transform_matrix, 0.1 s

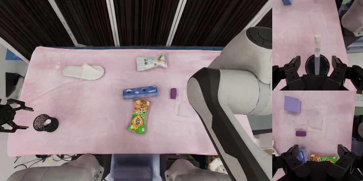R 332 -252 313, -1 0 -100, -100 1 1, 85. L 221 489 209, -1 -53 -85, -100 2 0, 68. Camera 131 -13 870, 35 2 -94, 4 -100 -1
right matrix: -0.006 -1.000 -0.014 0.332 -1.000 0.006 -0.002 -0.252 0.002 0.014 -1.000 0.313; gripper: 0.085
left matrix: -0.012 -1.000 -0.013 0.221 -0.848 0.018 -0.529 0.489 0.529 0.005 -0.848 0.209; gripper: 0.068

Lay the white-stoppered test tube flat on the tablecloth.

left matrix: -0.019 -1.000 -0.023 0.216 -0.824 0.028 -0.565 0.493 0.566 0.009 -0.824 0.198
